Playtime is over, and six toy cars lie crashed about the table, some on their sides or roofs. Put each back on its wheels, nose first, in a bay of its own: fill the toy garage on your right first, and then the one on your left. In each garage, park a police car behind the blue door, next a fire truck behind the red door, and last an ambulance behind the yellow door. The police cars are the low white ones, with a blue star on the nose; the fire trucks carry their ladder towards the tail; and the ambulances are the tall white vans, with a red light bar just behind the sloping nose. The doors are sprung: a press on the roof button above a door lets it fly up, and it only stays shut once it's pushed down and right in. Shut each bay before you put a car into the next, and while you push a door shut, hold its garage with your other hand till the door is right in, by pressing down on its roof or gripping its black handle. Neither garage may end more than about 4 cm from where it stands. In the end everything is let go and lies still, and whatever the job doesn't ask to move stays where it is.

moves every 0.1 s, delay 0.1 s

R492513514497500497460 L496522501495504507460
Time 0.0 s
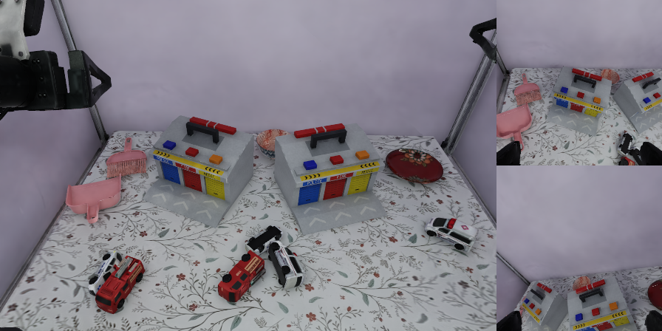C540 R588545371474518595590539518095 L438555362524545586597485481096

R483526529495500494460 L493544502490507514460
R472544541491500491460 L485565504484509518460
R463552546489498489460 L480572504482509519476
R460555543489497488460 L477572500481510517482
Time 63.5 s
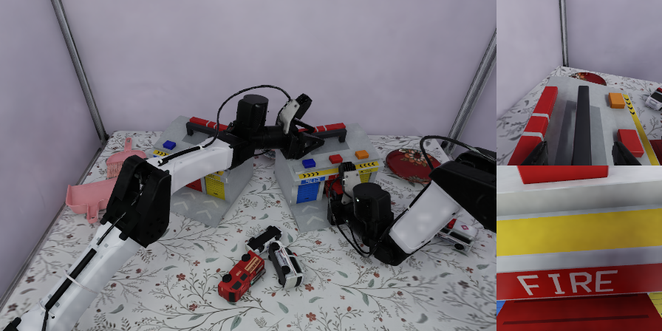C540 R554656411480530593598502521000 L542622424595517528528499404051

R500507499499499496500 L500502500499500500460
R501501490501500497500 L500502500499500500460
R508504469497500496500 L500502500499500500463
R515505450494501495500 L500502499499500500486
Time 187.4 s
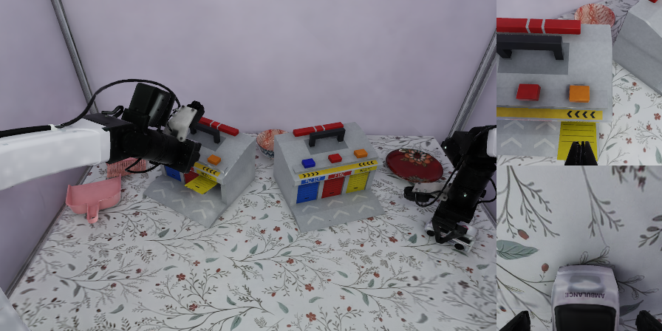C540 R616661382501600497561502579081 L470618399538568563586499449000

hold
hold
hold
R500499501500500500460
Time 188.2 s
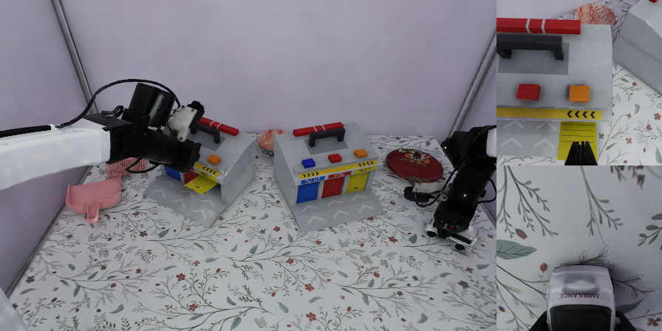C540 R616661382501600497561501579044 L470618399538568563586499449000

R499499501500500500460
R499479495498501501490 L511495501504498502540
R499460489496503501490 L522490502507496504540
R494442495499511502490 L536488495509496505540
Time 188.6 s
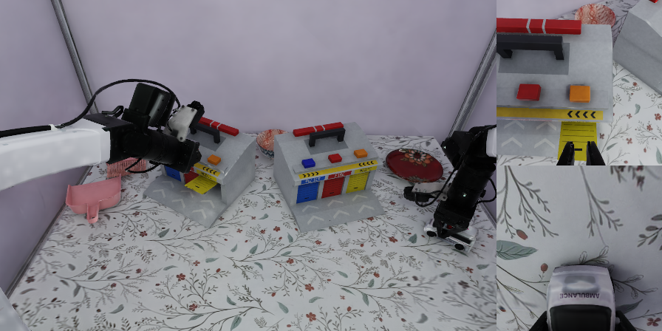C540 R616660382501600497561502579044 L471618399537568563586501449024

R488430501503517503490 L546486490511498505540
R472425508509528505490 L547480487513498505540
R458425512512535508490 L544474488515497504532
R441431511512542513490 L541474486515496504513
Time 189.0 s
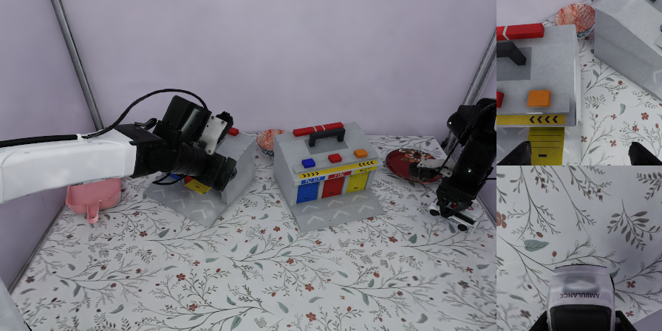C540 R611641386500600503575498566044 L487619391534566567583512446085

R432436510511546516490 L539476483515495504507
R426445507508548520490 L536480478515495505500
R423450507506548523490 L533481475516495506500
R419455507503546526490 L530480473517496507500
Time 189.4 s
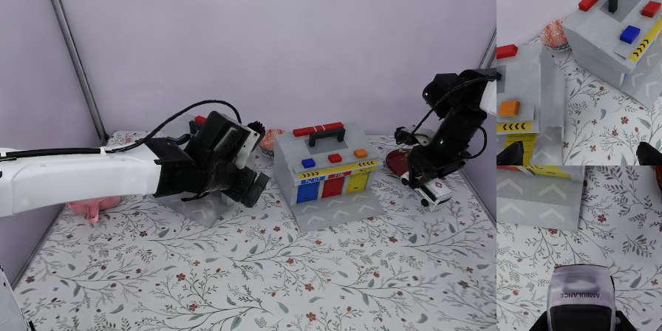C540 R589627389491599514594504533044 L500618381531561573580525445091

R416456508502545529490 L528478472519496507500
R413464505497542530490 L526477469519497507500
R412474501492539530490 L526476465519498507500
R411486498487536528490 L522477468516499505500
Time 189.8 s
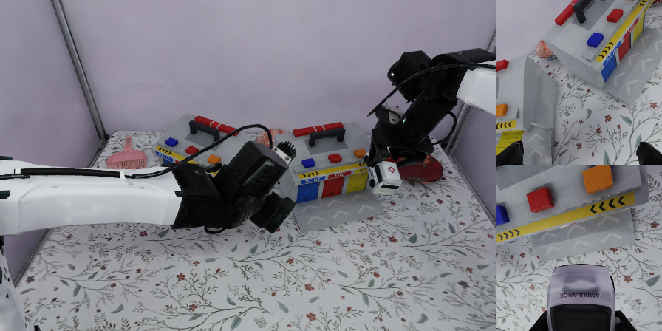C540 R563616389475594521596527497044 L510616368529553580575539447091

R410492496484533527490 L518478472514499502500
R412497491483529524490 L509479487510497500500
R413500488483525523490 L503481498507496499500
R430507487485519516490 L499484505505496499500
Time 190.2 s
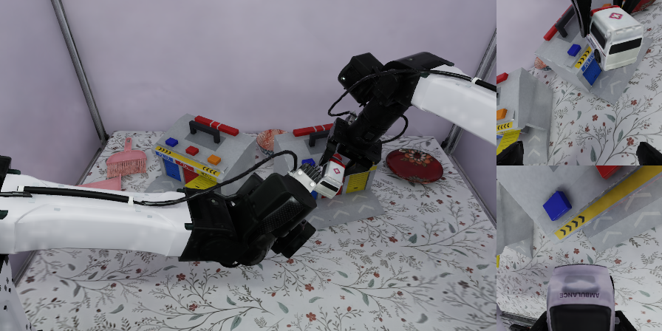C540 R536618384462592513586540467044 L515615359530547583572546448091

R444513489488515511490 L499485506504496499500
R467507497493510507490 L500486506504497499500
R482500504497507506490 L500486505504497498500
R491492508501504506490 L500488505503497499500
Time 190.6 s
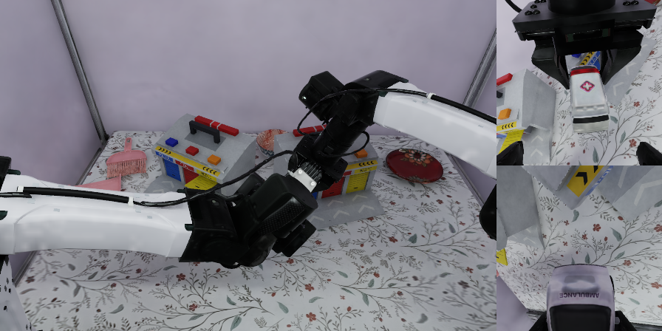C540 R524624379460591506580538453044 L515613359529545584573546450091

R494488510503503506490 L500492503502498499500
R494489509503501505490 L500496502
R495489509503501505490
R496490508503500504490 L499503500
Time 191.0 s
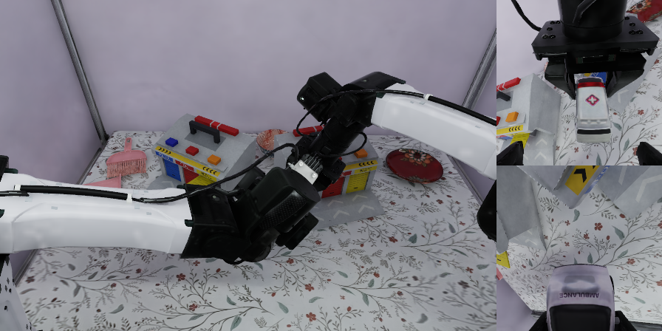C540 R523623379458590508578540452044 L515610360528543586575546453091

R497494506502500503490 L499503500
R499498503 L500503500
L499503500
L499503500
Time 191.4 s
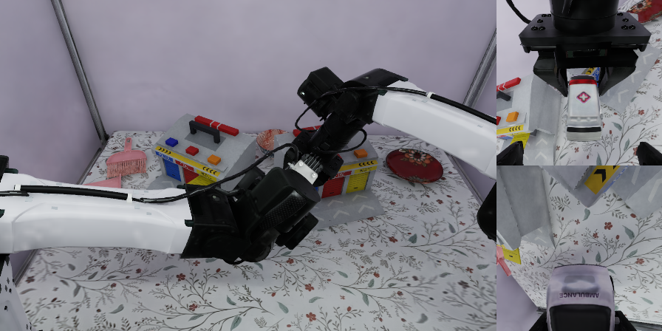C540 R522621381455589509577543453044 L515610360528543586575546453091

L499502499
L499502500
L499502499
L499502499
L499502499
L500502500
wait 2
L502507509499501500500
L505513518498501500500
L507518525
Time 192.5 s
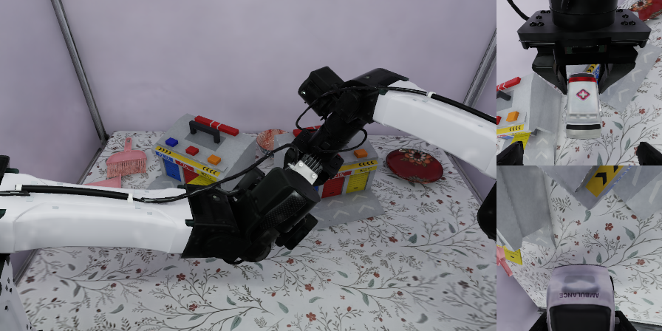C540 R522621381455589509576543452044 L515611362527544586575547453091

L510520526
L512514522499502498500
L514507519500502497500
L514502513501502496500
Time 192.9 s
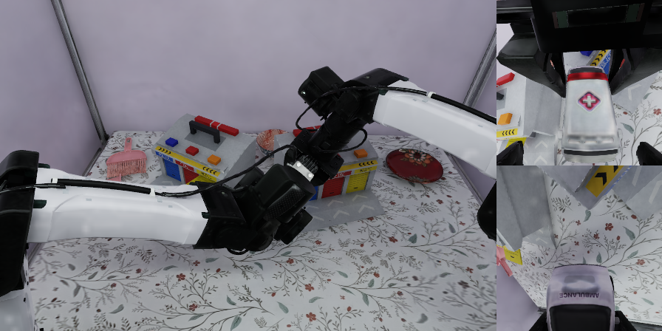C540 R522621381455589509576543452044 L514620370523547585573549453091

L515498509501501496500
L514493504502502495500
L513489502502502494500
L511489501502502494500
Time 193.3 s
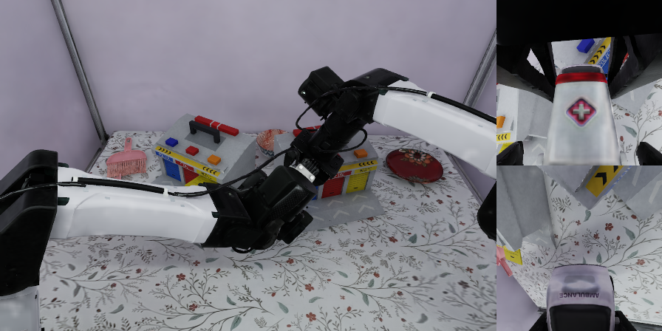C540 R522621381455589509576543452044 L515622372523547585573550453091

L510489501501501494500
L509490501501501495500
L509490501501502495500
L508491501501501496500
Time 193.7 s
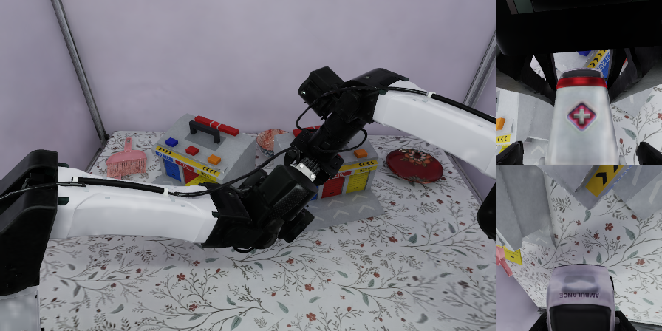C540 R522621381455589509576543452044 L516621372524546585573549453091

L507494500501501497500
L504496500
L502499499
L501502499
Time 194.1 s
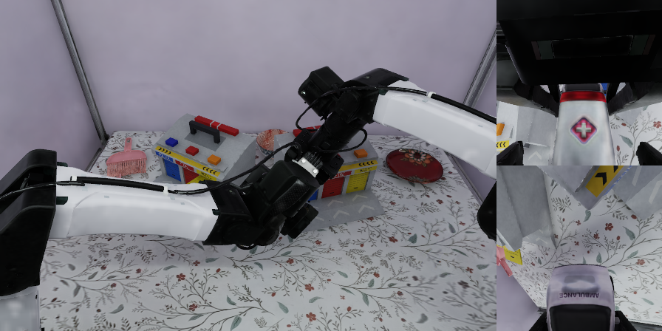C540 R522621381455589509576543452044 L518619373526545586575547453091

L500502499
L500502499
hold
hold
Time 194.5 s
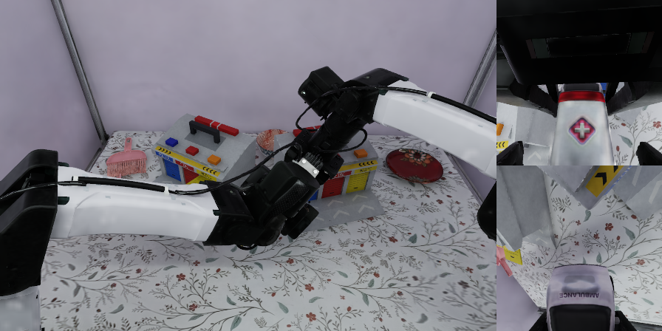C540 R522621381455589509576543452044 L518619373526545586575547453091

hold
L500500499500500500460
L499500500500500500460
L499500500500500500460
L499500500500500500460
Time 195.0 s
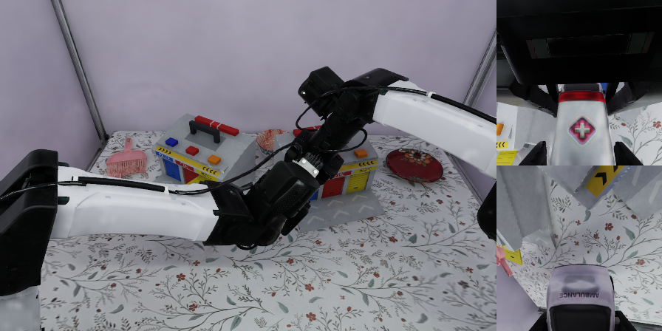C540 R522621381455589509576543452044 L518619373526545586575547453050

L500500499500500500460
L499500499500500500460
L499500500500500500460
L499500500500500500460
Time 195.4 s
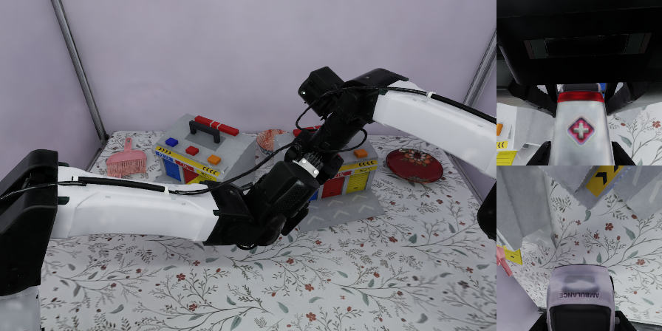C540 R522621381455589509576543452044 L518619373526545585575547453045

R500500499500500500532
R500500499500500500532
R500500499500500500530
hold
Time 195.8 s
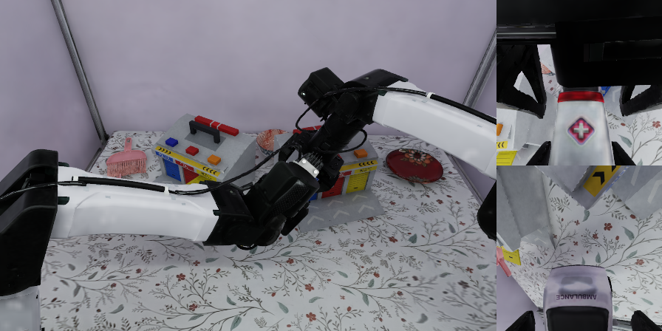C540 R522622381456589509577543452074 L518620373526545585575547453045

R500497501
R500498501
R500498501
R514486494498499498500
R528474488496498496500
R529458497502498498500
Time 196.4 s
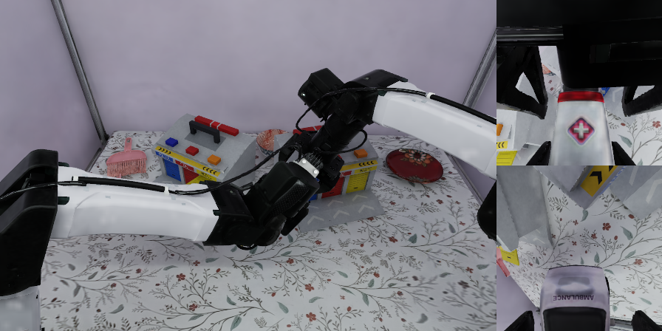C540 R524622380458590507578540452074 L518620373526545585575547453044

R523444509510497502500
R510448526520495504476 L486497502494503494490
R501458539528493503476 L472494505487507488490
R495476544530491500484 L448485509485507483490
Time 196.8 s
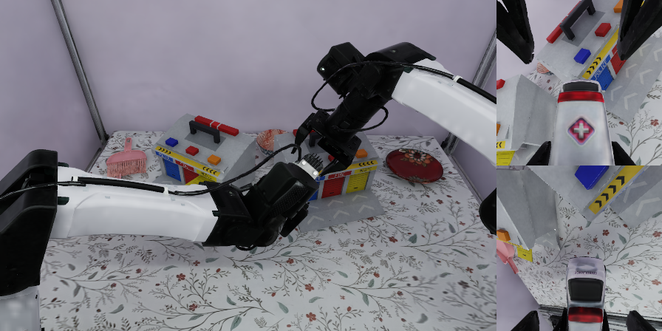C540 R530609386455588516578547459052 L516623372529549582573544448044

R490486549532490500500 L433469515485505478490
R486486552534489500500 L426469509488503476490
R484487554534488500500 L428478501488504477490
R482481554536488500500 L430501490488504482490
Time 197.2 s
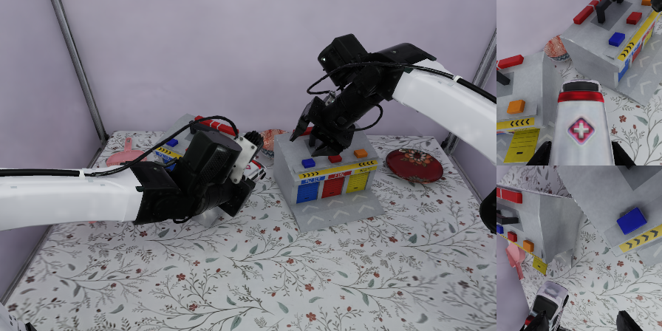C540 R527608397454582533582554481051 L489614377538552576580523444044

R480479556537488501500 L433515485488503485490
R478484553536488500500 L437527480490502488490
R476488551535488499500 L441532479492501490490
R472489547535487499500 L452531484496500491490
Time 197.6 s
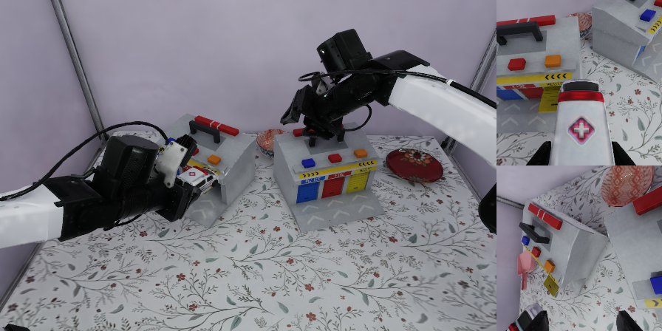C540 R522604409448569550582556508051 L464622372541556572584508446044

R469487543536486499500 L461530490499499491490
R464487536536484500500 L480531501501499492490
R460487529536483500500 L493533510503500493490
R458488525536482500500 L511532518504501494490
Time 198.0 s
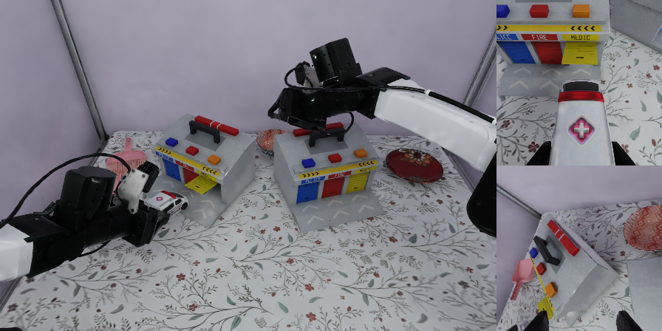C540 R515604419442555560581548534051 L452635369540557572587502450044

R457489520536482500500 L519530523505502494490
R455492514536481500500 L525514532509501492490
R455495510536480500500 L527498539513501490490
R456498505536480501500 L527490540515501489490
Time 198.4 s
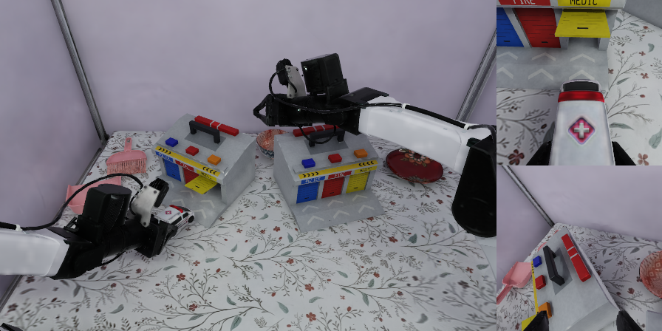C540 R506605424435542563576535555051 L454648374540558570586501450044

R456500501535480501500 L526488540515501489490
R457504495533480501500 L525488540515501490490
R457505491532480501500 L525489539514501491490
R463505489526483502500 L521493532511501492490
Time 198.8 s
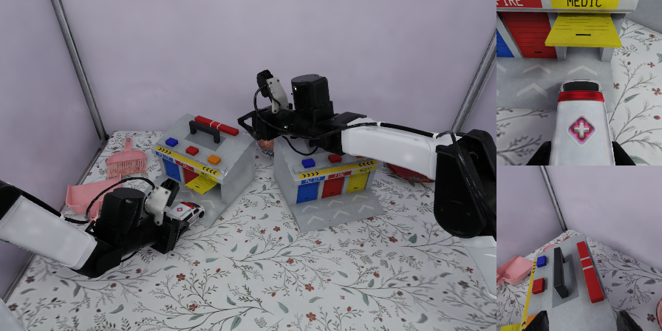C540 R495612426424526559564514576051 L459653383543552574586501450044

R469506489520487503500 L518496526508501494490
R479500491514491504500 L515492519507501495490
R486494494510494504500 L513488515506501495490
R490491495508496504500 L510487511505501496490
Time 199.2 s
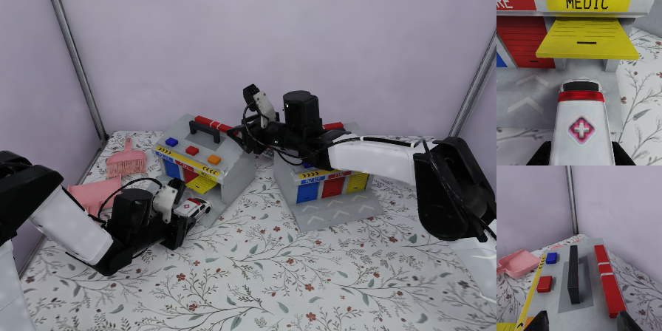C540 R490616424419520555556504583051 L461656387544548576586501450044

R491491496506497504500 L509488510504501496490
R492493496505497503500 L509489509504501496490
R492495496504497503500 L509490509504501496490
R493497496503497502500 L508491508503501497490
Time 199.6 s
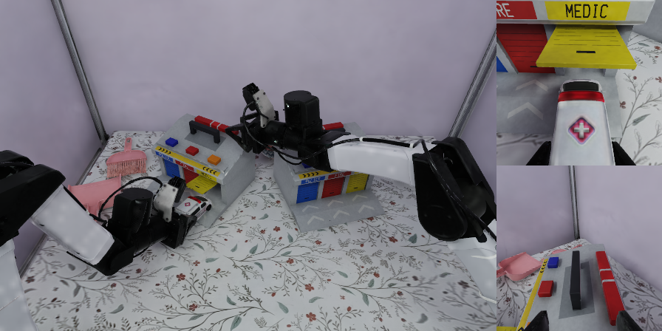C540 R489613424418516554555502583051 L462654388544546577586501450044

R494499497502498501500 L506494504502501498490
R496500498 L503497501
R499498500
R501497501
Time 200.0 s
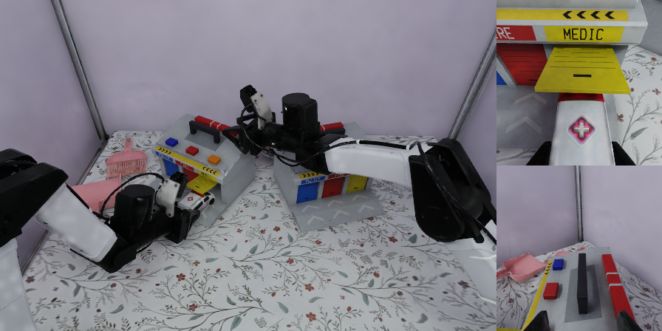C540 R487614423416515553553501585051 L464652390546543578586501449044

R501496501 L500502499
R501497501 L500502499
R501497501
R501497501 L499502499
R501497501
R501497501
R501497501
R501497501
R501497501
R501497501
R501497501
R501497501
R501497501
R501497501
R501498501
hold
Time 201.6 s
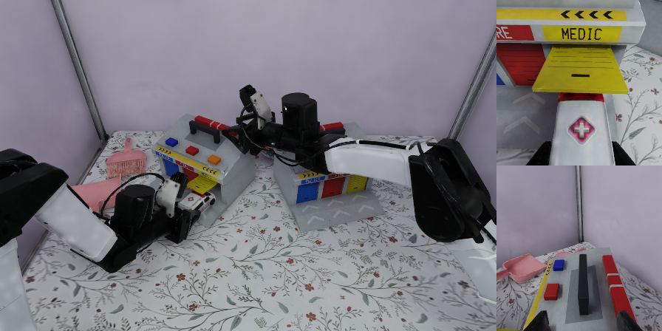C540 R487614423416514553553501585051 L464652389546543578586500449044

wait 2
R498501505499502500500 L502501505501501500490
R495503509498504499500 L505500511502503500490
R489508511498504499500 L508501518502503499490
R485521511496503498500 L512496524504504498490
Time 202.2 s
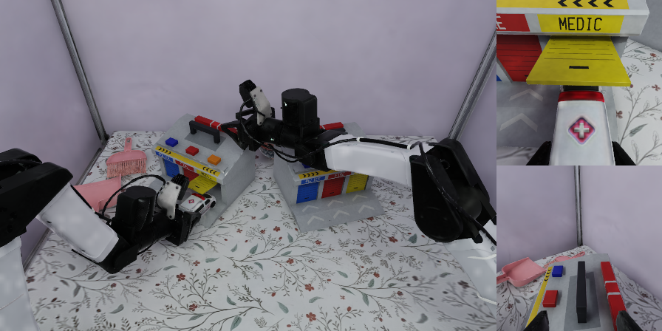C540 R486608425417511555555499584051 L465655390547545576585500447044

R482535509495502497500 L513492530506503497490
R479541506494501496500 L512493530506502498490
R479538504494500497500 L515495528506502498490
R479530502495499498500 L517496526506501498490
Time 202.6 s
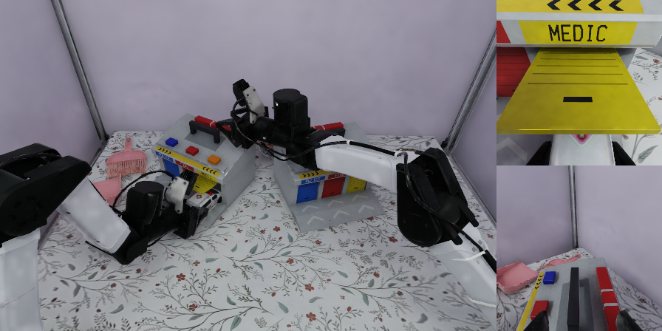C540 R482613428418512556556499583051 L468656396549543576584499446044

R482524501497499499500 L517497522505501498490
R485522501497499499500 L516498519504501498490
R488525501497499499500 L511497512
R490528501497499499500 L508497508
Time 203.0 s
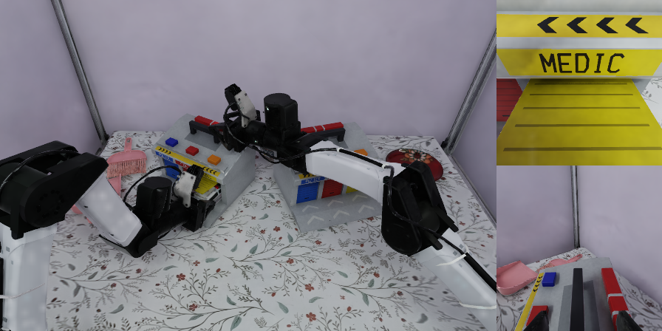C540 R478616430417511555555499583051 L472657403551539577584500445044

R492527500496500498500 L505497504501500500515
R493524498496500498500 L504497503501500500515
R494518497496500498500 L504497503501500500515
R495513496497499499500 L504496504
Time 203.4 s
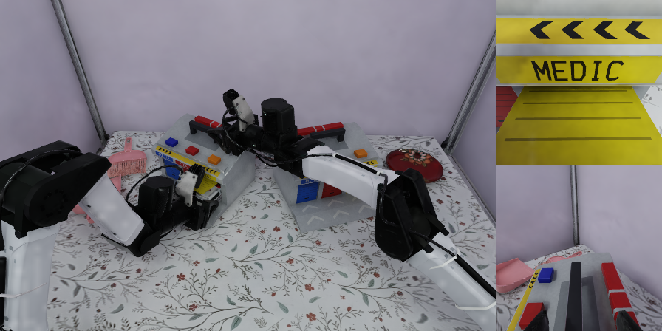C540 R477620431418513555556499583051 L473657403551538577583500445058

R495512496 L503497504
R495513496 L501498503
R495513496
R496512497 L491502490501499499500
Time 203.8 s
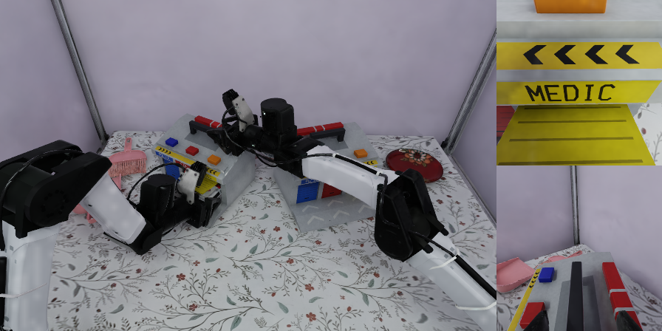C540 R477620431417513555555500583051 L474655404552537577583500445058

R497510498 L484501481503498497500
R500506500 L477510472501497498500
R501503501 L472518468499497499500
R502501501 L480509480500497499460
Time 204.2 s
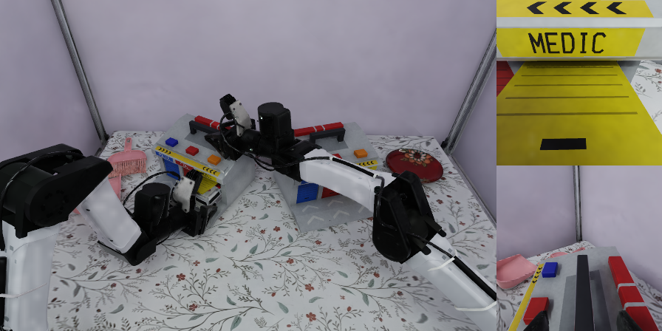C540 R475623430417514554555500584051 L470659397551538577583500445058

R502501501 L487502491501498498460
R501501501 L491498498502498498460
R502501501 L491499499501498499480
R501501501 L491501498500498499488
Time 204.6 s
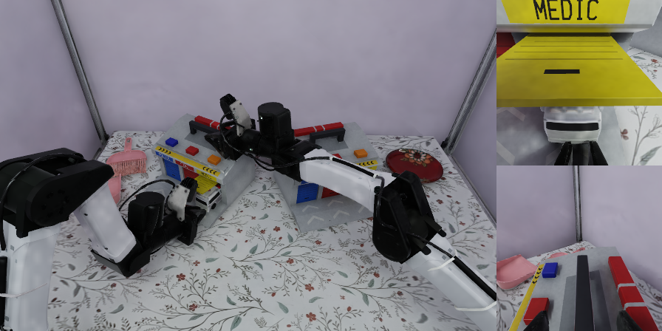C540 R475622430417514554555501584051 L469659395552536578583500445000

R501501501 L491502497
R501502501 L492503497
R501502501 L495502497
R501501501 L505501507
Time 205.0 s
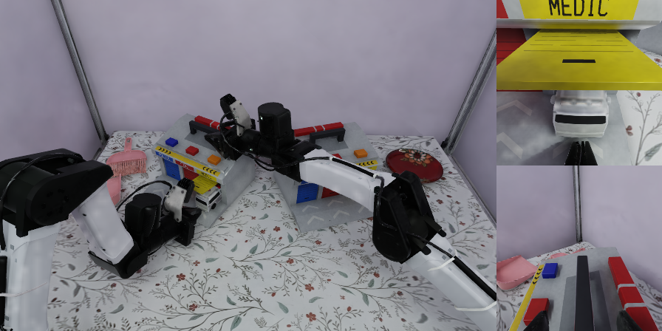C540 R475622430417514554555501584051 L467660395551536578584499446000

R501501501 L514501515
R501501501 L519501524
L523500530
L523500530501500500500
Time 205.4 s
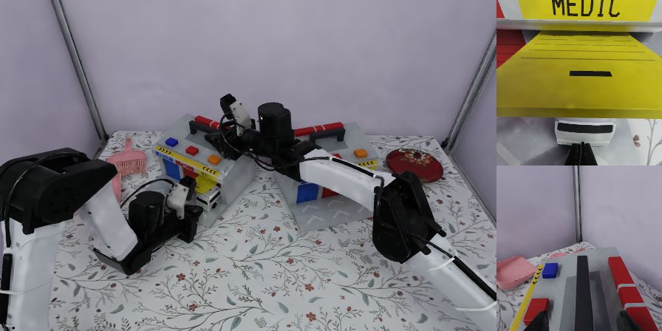C540 R475622430417514554555501584051 L470660400550534579585499447000

L524503527
L522504522500500501500
L521503519
L515504512
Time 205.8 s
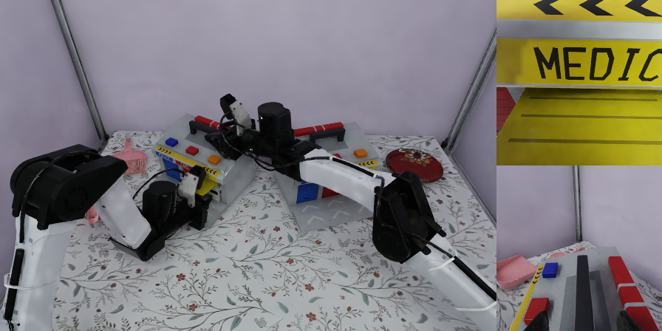C540 R475623430417514554555501584051 L474659408550531581585499447000

L511504506
R500500500501500500460 L502499495500501500500
R500500500501500500460 L496492487502502499500
R500501500501500500465 L484495469498502501500
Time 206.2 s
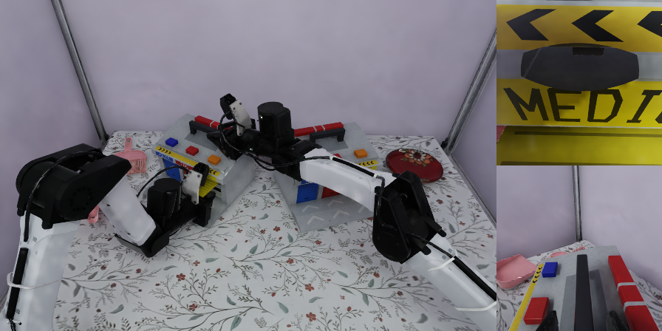C540 R476623430417515554555501583014 L475659409550530581585499447000

R500500500501500501486 L474497454495503504500
R500500500501500501487 L469496445489503507500
R500500500501500501487 L467493444486503509500
L475474455489502507500
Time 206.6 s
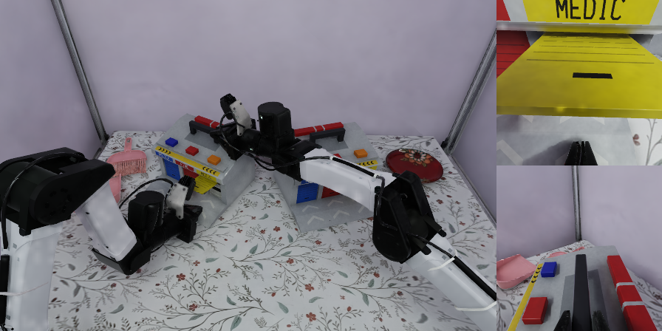C540 R476623430417515554555501583014 L465659393548540578585498448000

L482458464493502505500
L503438493501503501500
L519428516506503499500
L526458529503503500500
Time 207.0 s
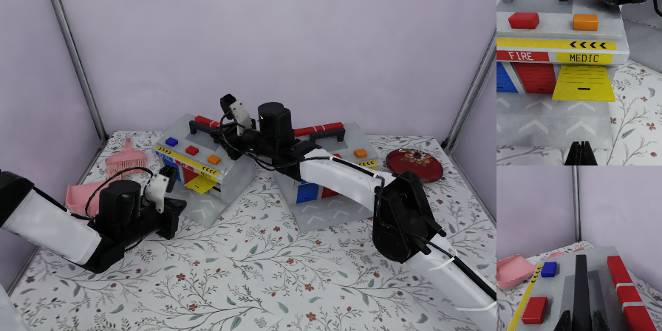C540 R476623430417514555555500583014 L462639388549536580586499448000

L528484534499503501500
L518506519496503503500
L512516506494502504500
L508506499497502503500
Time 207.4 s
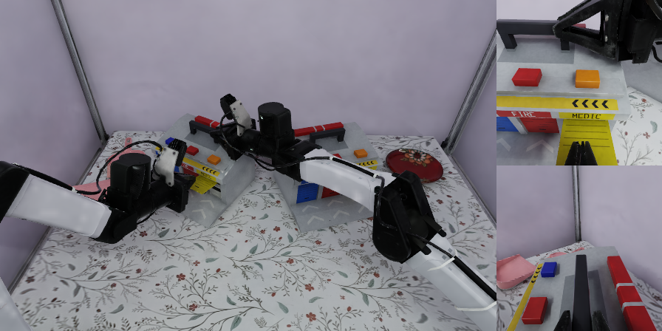C540 R476623430417514555555500583014 L466637397549537579585499448000

L509495500
L509494500
L509494500
L508494501
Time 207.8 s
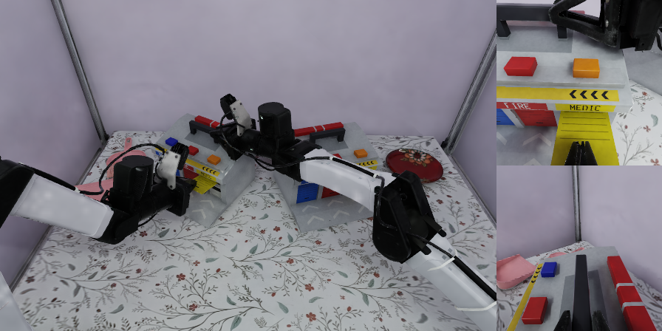C540 R476623430417514555555500583014 L467637397549538579585499447000

L505493502
L501496502
hold
hold
